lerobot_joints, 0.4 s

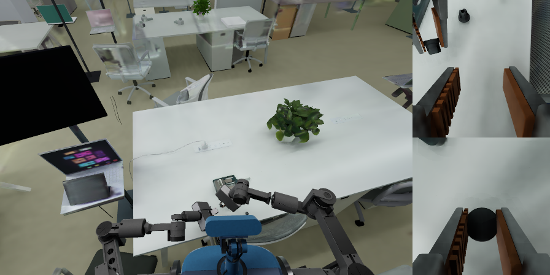R joints 19 93 -67 -91 -72 -69, 396 -24 55, 6 28 -96, -66 -71 -24, 16. L joints -13 63 -116 -60 51 -29, 324 11 94, 26 -63 -73, -92 -38 0, 27. Camera -41 78 1137, 67 -2 -75, -3 -100 0
{"right_j1.pos": 19.0, "right_j2.pos": 92.5, "right_j3.pos": -67.3, "right_j4.pos": -91.2, "right_j5.pos": -72.4, "right_j6.pos": -68.7, "right_grip.pos": 24, "left_j1.pos": -12.6, "left_j2.pos": 63.1, "left_j3.pos": -116.2, "left_j4.pos": -60.4, "left_j5.pos": 50.9, "left_j6.pos": -28.7, "left_grip.pos": 40}

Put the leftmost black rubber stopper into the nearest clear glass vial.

{"right_j1.pos": 19.8, "right_j2.pos": 89.8, "right_j3.pos": -77.7, "right_j4.pos": -100.9, "right_j5.pos": -72.3, "right_j6.pos": -73.4, "right_grip.pos": 22, "left_j1.pos": -12.6, "left_j2.pos": 63.1, "left_j3.pos": -116.2, "left_j4.pos": -60.4, "left_j5.pos": 50.9, "left_j6.pos": -28.7, "left_grip.pos": 40}
